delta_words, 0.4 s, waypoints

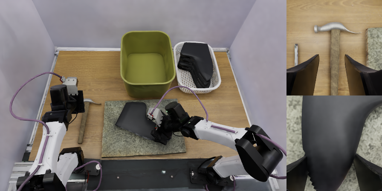R 89 897 343, -66 73 19, 32 5 95, 78. L -293 813 447, -1 65 76, 100 -2 2, 47. Camera 940, 2 85 52, 100 -2 0

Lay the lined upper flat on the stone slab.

R left 9 up 3 near 8 tipnear 1 ccw 2 tipleft 2 close 39 L right 0 tipaway 0 open 1
